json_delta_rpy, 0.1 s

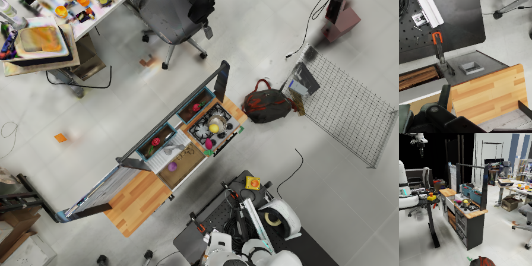R 275 141 607, -2 30 -96, 14 95 29, 90. Camera 509 -46 1499, 14 -12 -98, -66 -75 0

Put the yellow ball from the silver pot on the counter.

{"arm": {"position": {"x": 13.5, "y": -17.3, "z": -14.2}, "rotation": {"roll": -0.5, "pitch": 0.2, "yaw": -2.6}}}
